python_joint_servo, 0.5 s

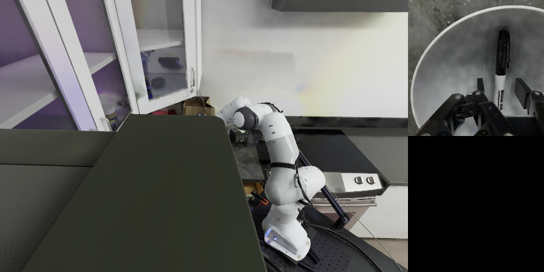R joints -20 46 13 -96 -15 141 -20, 668 -94 23, 0 -1 -100, -34 94 -1, 45. Camera -127 609 989, 59 -55 -59, -68 -73 0
arm.servo_j([-0.350, 0.801, 0.232, -1.681, -0.263, 2.458, -0.347])
arm.gripper.move(0.045)

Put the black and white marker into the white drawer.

arm.gripper.move(0.000)
